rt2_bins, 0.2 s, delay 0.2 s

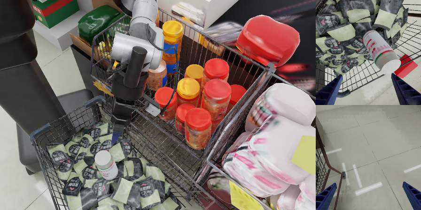R 447 -213 247, 82 13 -56, 16 -99 0, 103. L 317 272 271, 24 -35 -91, 90 -26 34, 79. Camera 700 262 1001, -50 19 -84, 35 94 1

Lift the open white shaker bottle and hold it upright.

0 128 128 128 128 128 128 0 144 115 136 149 144 163 61
